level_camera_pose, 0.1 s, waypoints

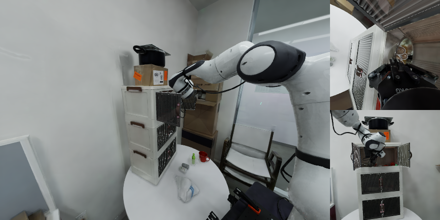R -56 227 752, -70 72 4, -69 -69 21, 10. Camera 831, 0 26 96, 100 2 0
R486557438430572504431431521010

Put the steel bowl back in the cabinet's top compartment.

R487557438430571504431431522026
